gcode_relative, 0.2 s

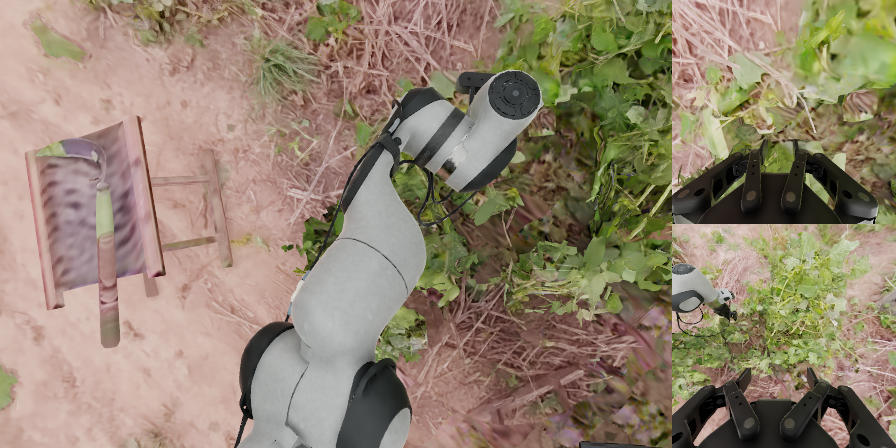R 348 -357 520, 47 -3 -88, 1 -100 4, 90. L 681 -6 91, 1 0 -100, -14 -99 0, 45. Camera 506 139 1033, 0 16 -99, 0 -99 -16

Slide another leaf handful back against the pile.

T2 G91 G1 X-0.2 Y-5.2 Z-23.6 A0.1 B0.0 C-0.2 S44.4
